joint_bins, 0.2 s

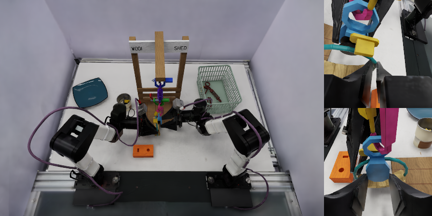R joints 28 100 35 55 -64 -8, 254 1 121, -4 100 -9, 100 3 -4, 34. L joints -25 94 25 52 64 -12, 212 35 108, 0 -99 -12, -89 -6 46, 6. Camera -165 14 956, 51 -1 -86, 0 -100 1

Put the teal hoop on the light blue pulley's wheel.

128 128 128 128 128 128 0 127 125 127 126 127 126 0
